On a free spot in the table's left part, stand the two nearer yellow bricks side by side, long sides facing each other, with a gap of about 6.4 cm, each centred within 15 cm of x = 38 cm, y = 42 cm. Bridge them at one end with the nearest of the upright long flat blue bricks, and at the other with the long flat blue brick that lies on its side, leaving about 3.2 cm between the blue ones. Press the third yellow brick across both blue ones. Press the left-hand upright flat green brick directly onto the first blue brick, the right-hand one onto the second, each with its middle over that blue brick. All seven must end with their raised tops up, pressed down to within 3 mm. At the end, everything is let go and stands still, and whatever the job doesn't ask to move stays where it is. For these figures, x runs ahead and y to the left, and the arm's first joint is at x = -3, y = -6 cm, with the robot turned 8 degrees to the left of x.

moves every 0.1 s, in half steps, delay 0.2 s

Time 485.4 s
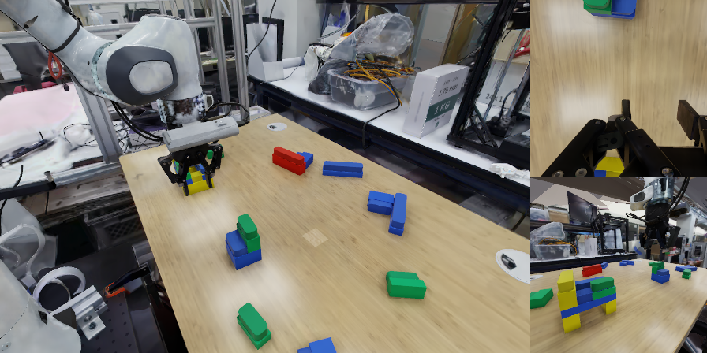C534 R462595375498600497415497448051e402457306

R539496410508494498500
R541498410508492496500
R541498410506492496500
R541498408506492496500
R543498406506492494500
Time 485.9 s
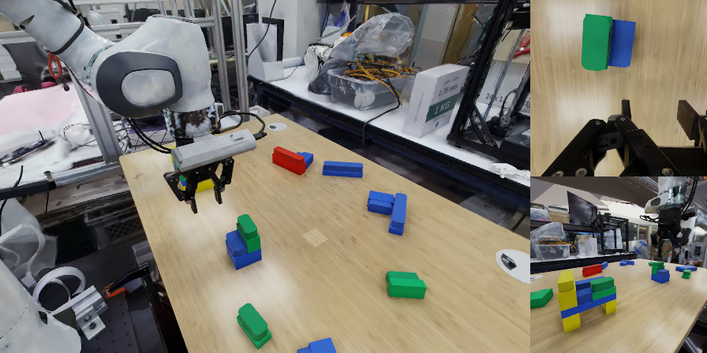C534 R469595360497600498416497446051e400457301

R545498405504490494500
R545498405504490494500
R543498406504490494500
R543500408504490494500
R541504408504490494500
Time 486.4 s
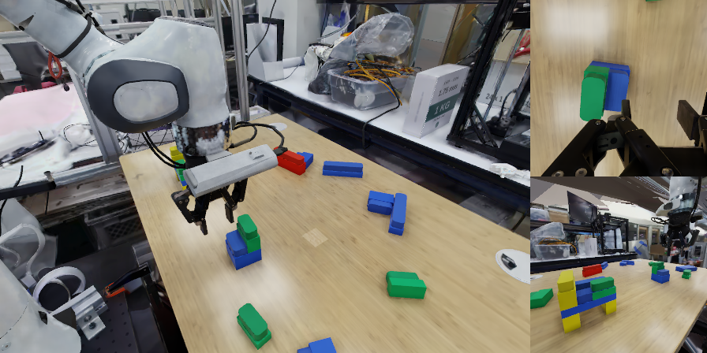C534 R478595344497600499417497444051e398457297

R541506408504492494500
R541512410504492494500
R541518412504492494500
R542530414504490496500
R540538422502490496500
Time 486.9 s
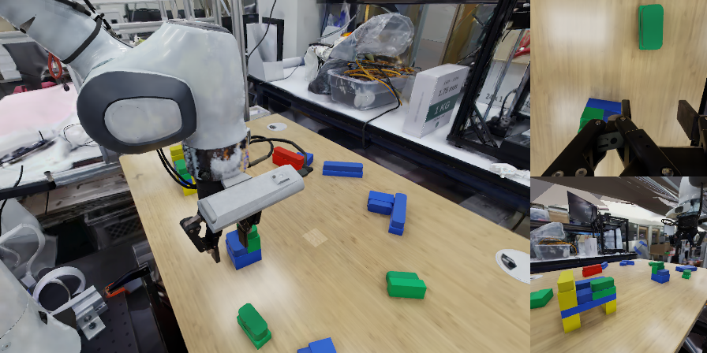C534 R485595328498600499419498442051e400457296

R531536440502492496500
R526542457500494496500
R520544469500494496500
R521544473500494498500
R519542475500494498500
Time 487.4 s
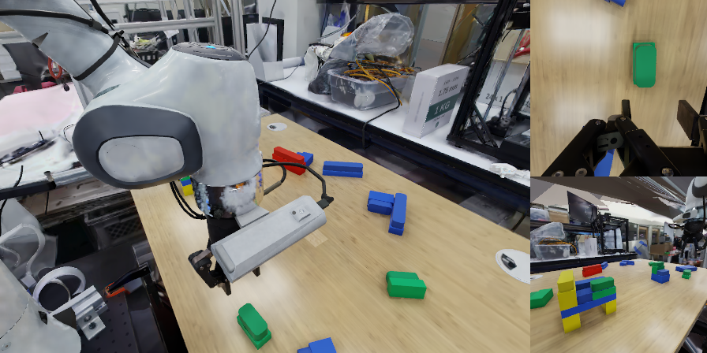C534 R490600318499600500420499440051e406457296

R519536477502494498500
R519530479502494496500
R517526481502496496500
R515524483502496496500
R515524485502496496500
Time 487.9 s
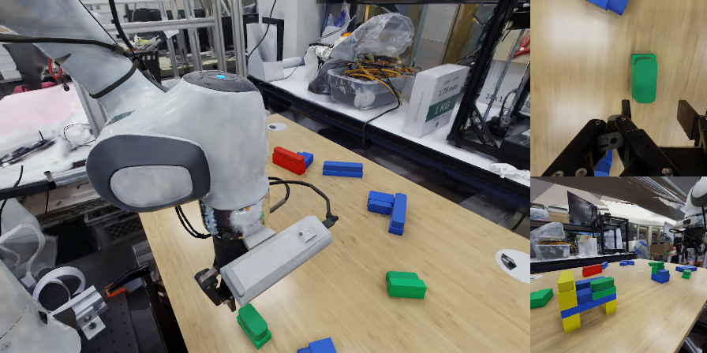C534 R491606315498600499421498439051e412457298

R513522485504496496500
R513516487
R512512491
R510508493
R510506495
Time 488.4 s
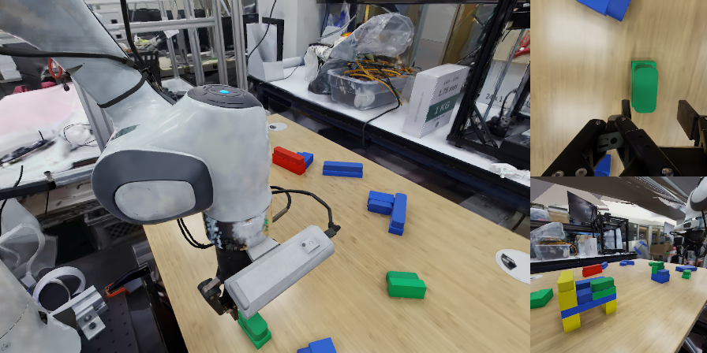C534 R492609313498600499421498438051e416458300

R508504496
R508504496
R506504496
R502504494
R500504496
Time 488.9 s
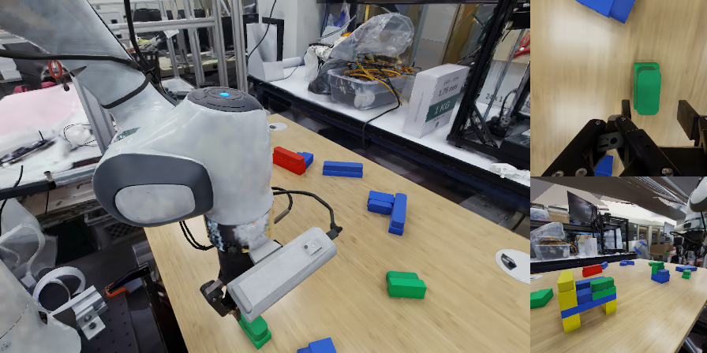C534 R493609313500600500421500438051e417458300

hold
hold
R496500502
R496498502
R496498502
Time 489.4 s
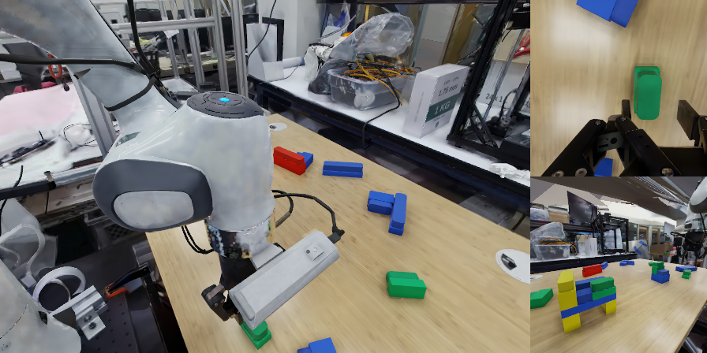C534 R493610313500600500422500438051e418458300

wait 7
R500516500
R500534502
R498552500
R500562500
R502564502
R504558504
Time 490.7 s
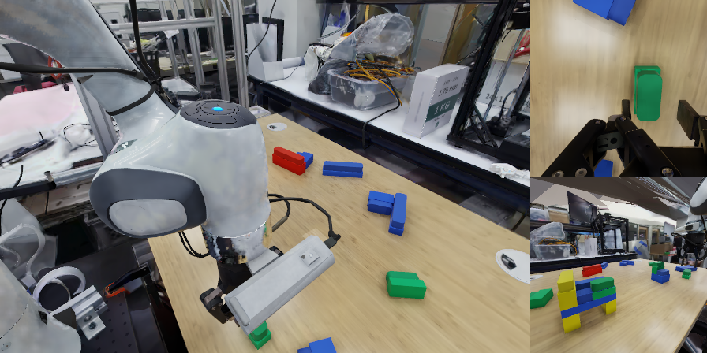C534 R492613312501600502421502439051e421459301

R506544504
R508536504
R512532505
R512530505
R512532505
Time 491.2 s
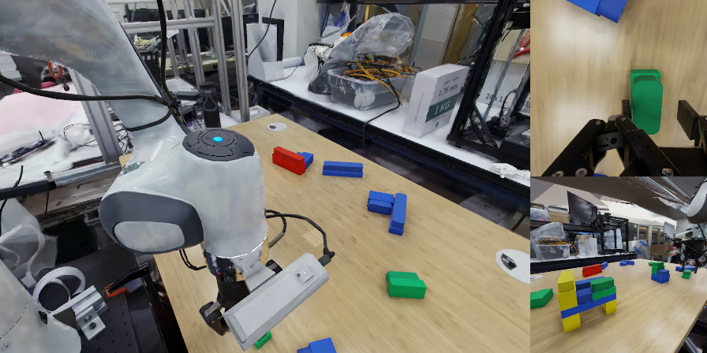C534 R491620312501600501421501439051e428461305

R512534503
R512534503
R512528501
R514522499
R514516499
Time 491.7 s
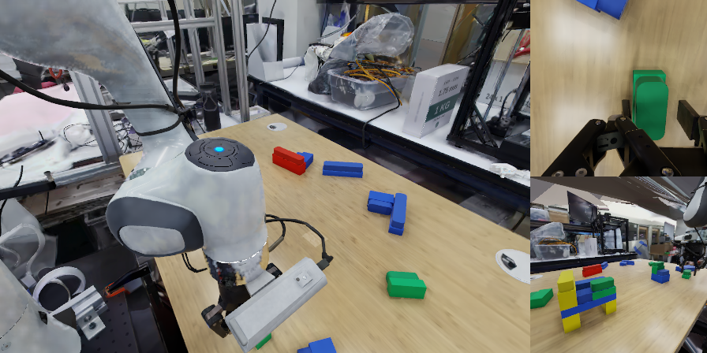C534 R491623313501600501421501439051e431462307

R514514499
R512512499
R512512499
R510512499
R506510500
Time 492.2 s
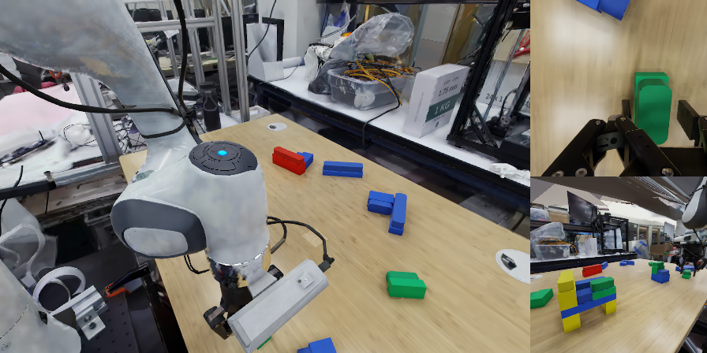C534 R492624313501600501421501438051e433463308

R502506500
hold
hold
hold
R498496500
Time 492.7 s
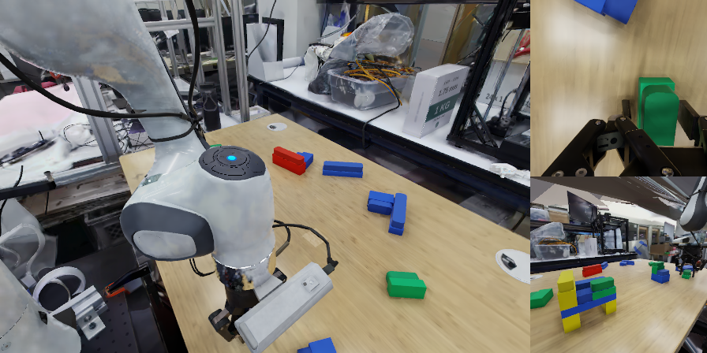C534 R493625313500600500422500438051e436464309

R498496500
R498496500
hold
hold
hold
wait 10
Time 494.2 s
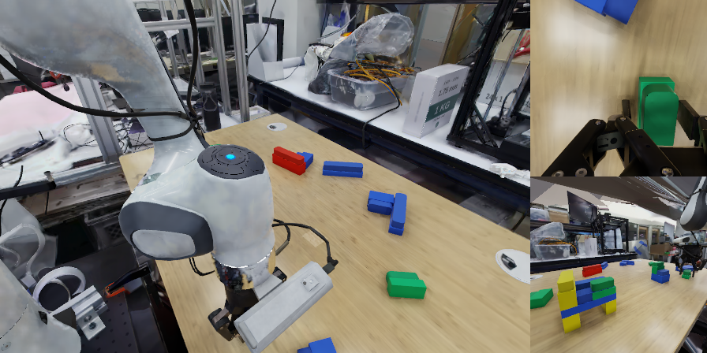C534 R493625313500600500422500438051e435464308

hold
hold
R502500500500500500460
R502500500500500500460
R502500500500500500460
R502500500500500500462
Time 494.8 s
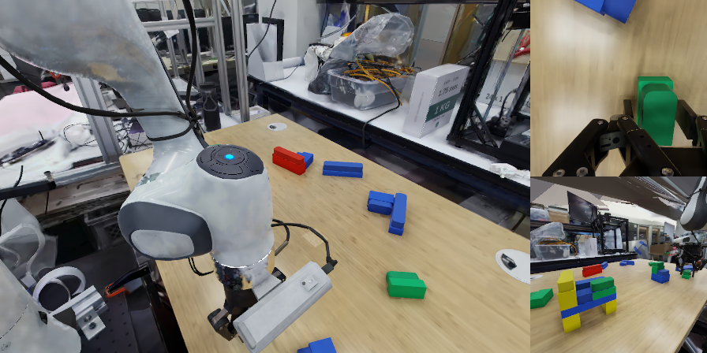C534 R493625313500600501422500438038e435464308

R500500500500500500469
R500500500500500500469
R500500500500500500469
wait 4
R488482499
R478464497
R476438501
R478418505500502502490
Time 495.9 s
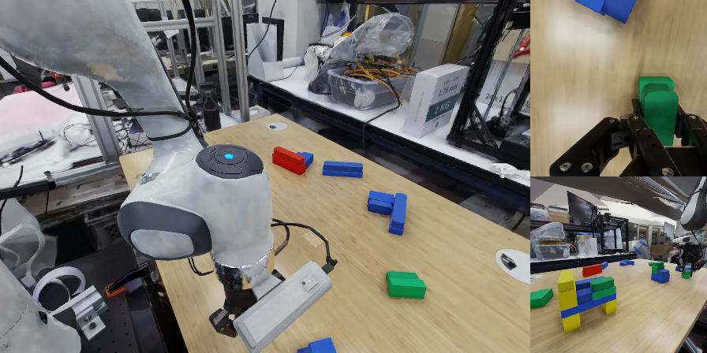C534 R492624312500600501422501437031e432463307

R485404517500506502490
R489398525500506500490
R488400535498508500490
R486406539498508500490
R481418553498508500490
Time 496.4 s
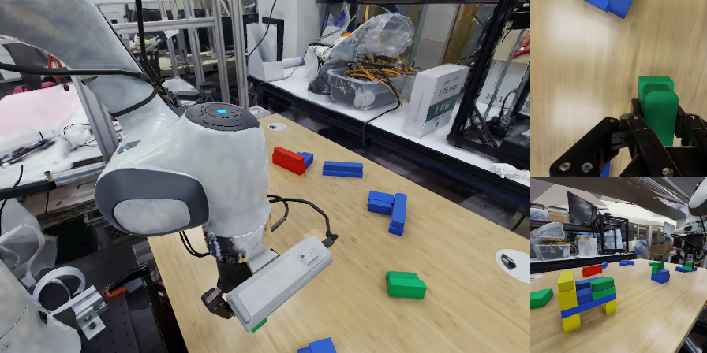C534 R491609315499600501422500438031e417458300

R481430561496506498490
R476444571496506498490
R472454578496506500490
R468466582496508500490
R466476584496508500490
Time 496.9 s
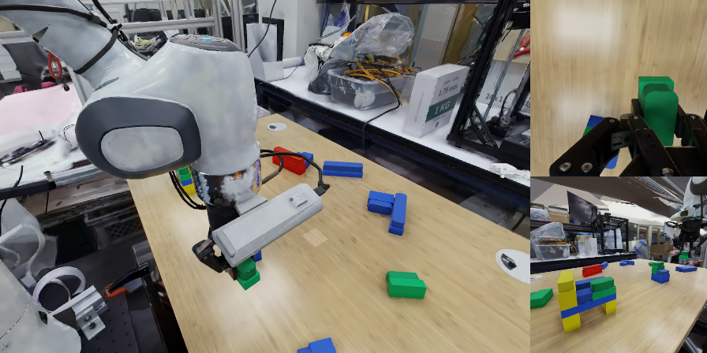C534 R488596326500600502421501439031e402457296

R467486588496510500490
R465492592498510502490
R465498594498510502490
R467502594498510504490
R469504596498510504490
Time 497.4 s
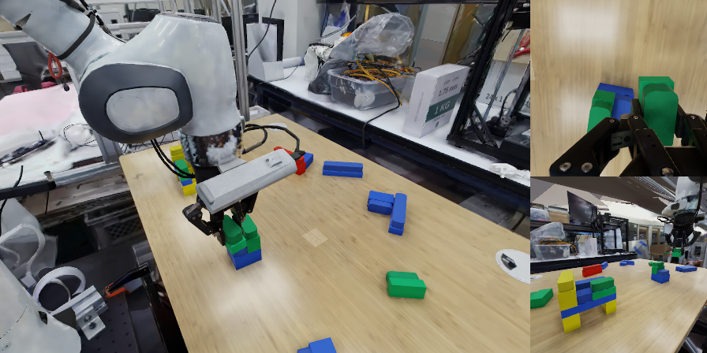C534 R482593341501600501419501441031e398457296

R471508598498510504490
R473512600498510504490
R473514602498510504490
R473516604498512504490
R474518606498512504490
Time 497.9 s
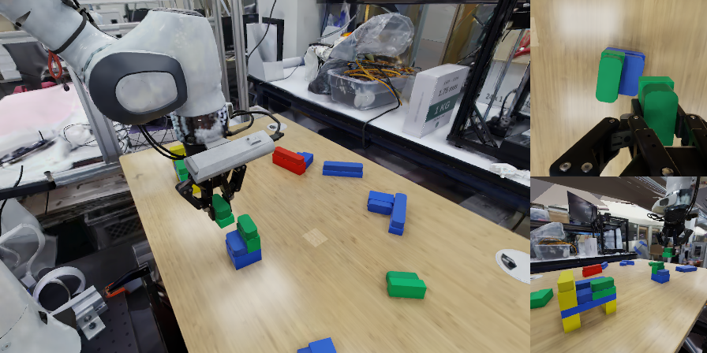C534 R475592357501600501418502443031e399457299

R472518606498510504490
R472520608498510504490
R472520608498510504490
R472520610498510504490
R472522610498510502490
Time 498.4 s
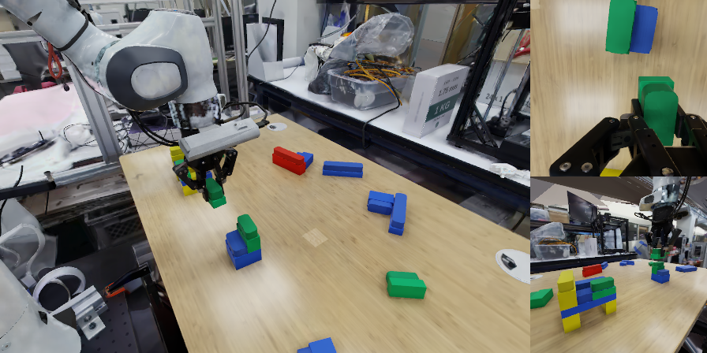C534 R469593373501600501416501445031e403457304

R472522608498510502490
R472522608498510502490
R474522606498510502490
R476524605498508500490
R476524605496508500490
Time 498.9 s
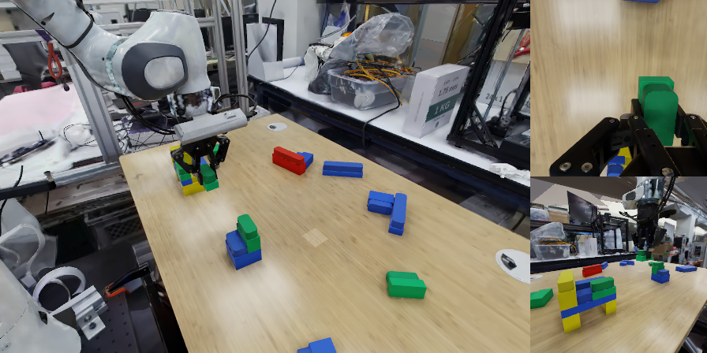C534 R463594390500600502414501449031e409458311

R474526606496508500490
R472526606496508500490
R472528606496508502490
R471528604494508502490
R471530604494508502490
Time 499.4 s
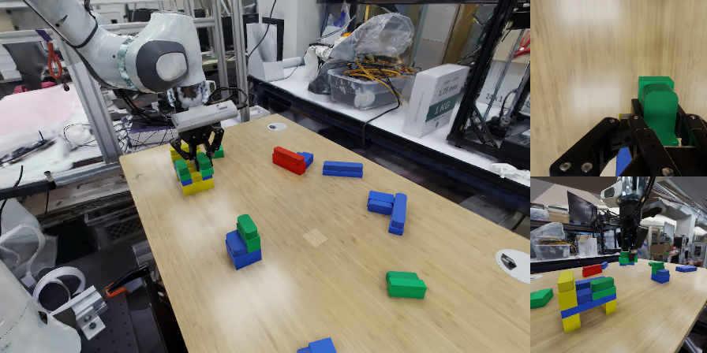C534 R457595407500600503413502451031e415460319

R473532600494508500490
R482532577494506500490
R484534567494506500490
R487534561494506500490
R487534557494506498490
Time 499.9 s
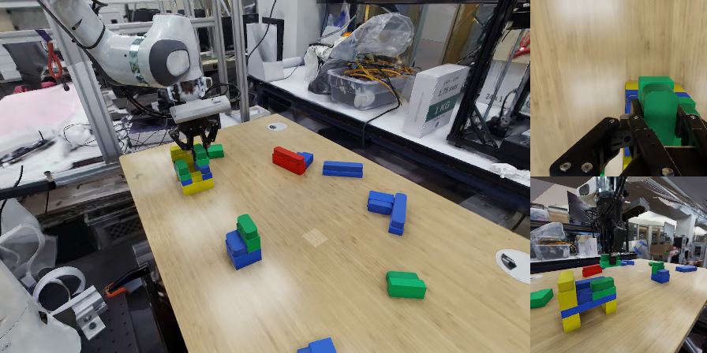C534 R452596421499600503412500452031e420464327

R489532549494504498490
R490536539494504498490
R493538528494504498490
R497540522494504498490
R499542520496504498490
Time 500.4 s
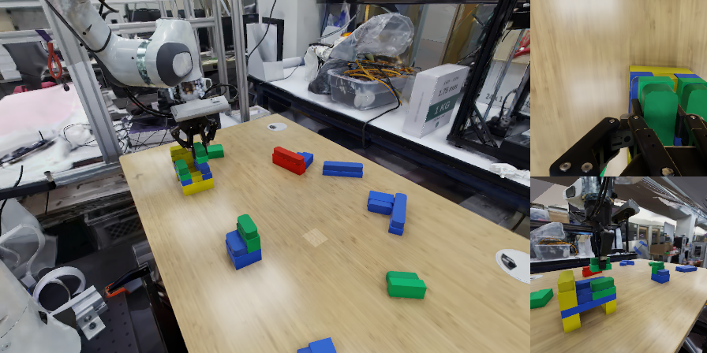C534 R450599428499600502412500453031e423467332

R499540520496504498490
R499538518496504496490
R501536518498504496490
R501532516498504496490
R501528516
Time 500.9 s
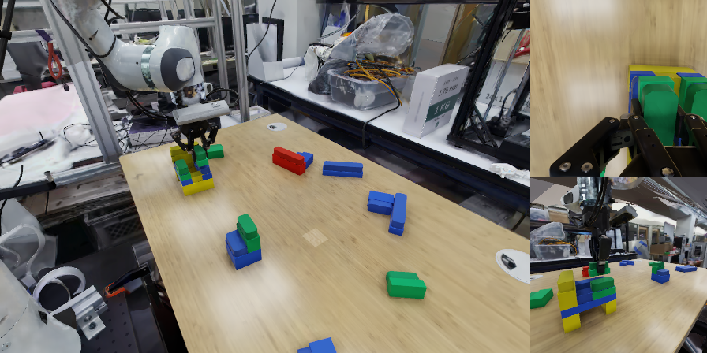C534 R450602428498600501412499453031e425468334

R503526518500504496490
R503526520500504496490
R503524520500504496490
R503524518500504496490
R503524518500504496490
R503524516498504496490
R503524516498504496490
R501524514
R501518512
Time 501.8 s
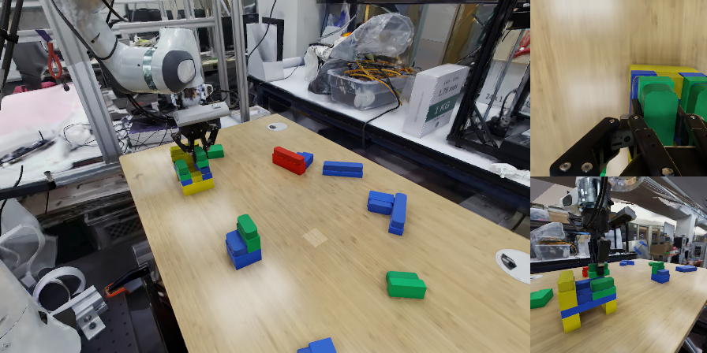C534 R450603429499600500412499453031e426469336

R502510506
R504500502
R504496500
R502494498
R498494496
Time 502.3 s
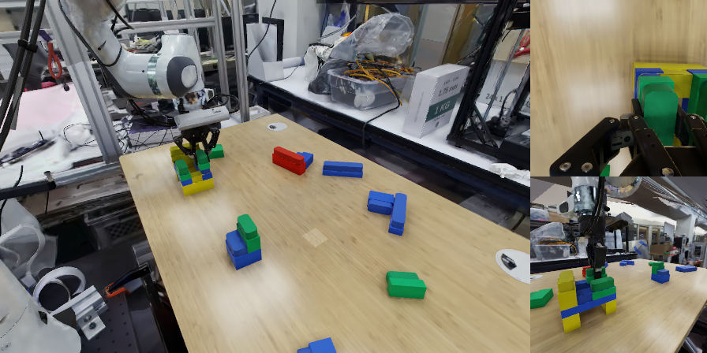C534 R450606431499600500411499454031e427471338

R498496494
R498496494
R498496494
R498496494
R498496494
R498496494
R498496494
R498496494
R498498494
R498498494
R498500496
hold
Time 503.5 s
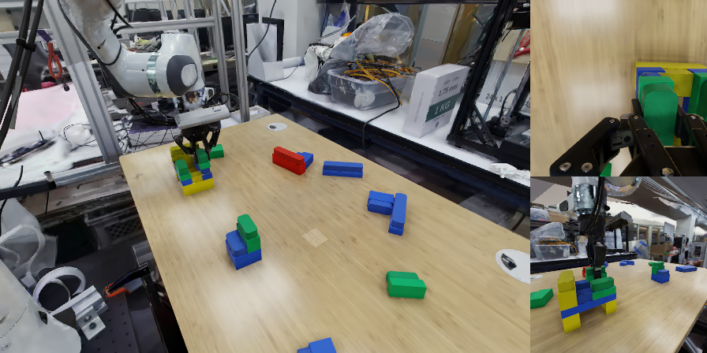C534 R450606431500600500411500454031e427471338

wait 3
R500504506
R503510512
R505514516
R505520518
R507526520
R507530522
R507534524
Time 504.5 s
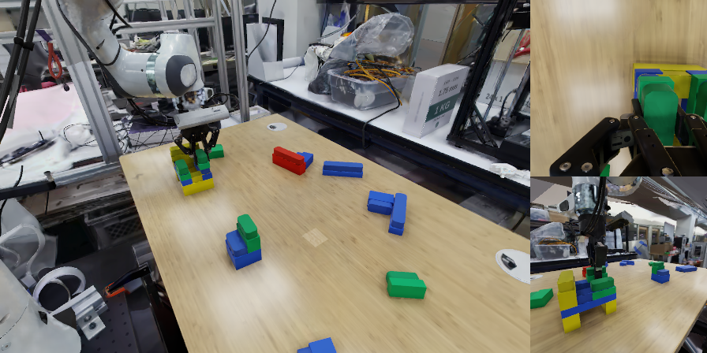C534 R450606430500600500411500454031e427471338

R509538526
R507540522
R507544520
R507542522
R509540520
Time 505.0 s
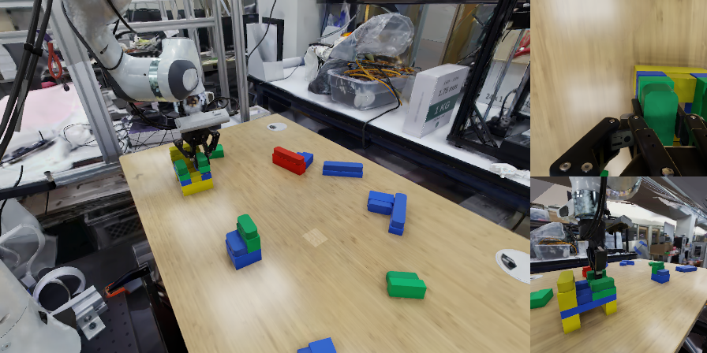C534 R450610430499600498411499454031e428472340

R509540518
R507542518
R507546516
R507546516
R507546516
